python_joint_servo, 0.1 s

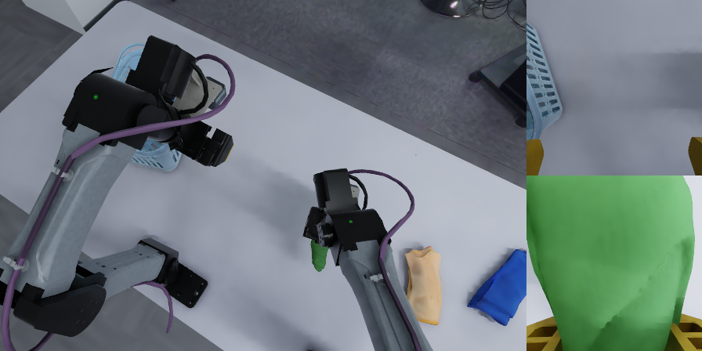R joints 39 89 66 -54 7 25, 261 -45 110, 26 5 -97, 23 -97 1, 45. L joints 6 70 86 -81 3 6, 247 249 270, 42 -1 -91, -1 -100 0, 89. Camera 51 -7 803, 33 20 -92, 52 -86 0
right.servo_j([0.685, 1.555, 1.161, -0.942, 0.119, 0.432])
right.gripper.move(0.045)
left.servo_j([0.106, 1.225, 1.497, -1.415, 0.048, 0.100])
left.gripper.move(0.089)

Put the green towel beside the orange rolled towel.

right.servo_j([0.434, 1.417, 1.049, -0.921, 0.027, 0.079])
right.gripper.move(0.041)
left.gripper.move(0.090)
